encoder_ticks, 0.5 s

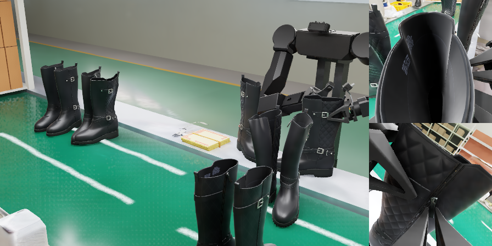R joints -29 -3 67 -103 19 -20 54, 508 171 248, 86 49 -14, 49 -72 49, 9. L joints 27 -62 -31 100 66 -40 -24, 527 229 252, 44 -82 -36, -89 -46 -3, 50. Torso joints 61. Base. Camera 2010 830 769, -69 -63 -34, -67 74 0
1720,2018,2815,880,2264,1821,2659,9,2352,1338,1696,3187,2800,1596,1775,50,61,0,0,2048

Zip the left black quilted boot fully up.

1686,2014,2823,872,2249,1814,2702,0,2349,1343,1688,3178,2789,1591,1785,7,61,0,0,2048
